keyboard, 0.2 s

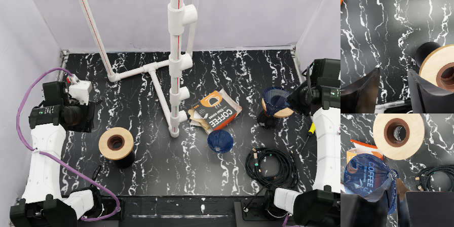R 371 718 456, 17 80 58, 70 32 -64, 5. L -303 785 421, 10 83 54, 98 0 -17, 40. Camera 976, -2 86 50, 100 2 0

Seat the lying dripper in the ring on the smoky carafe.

R> d11 f3 w7 i1 e1 x5
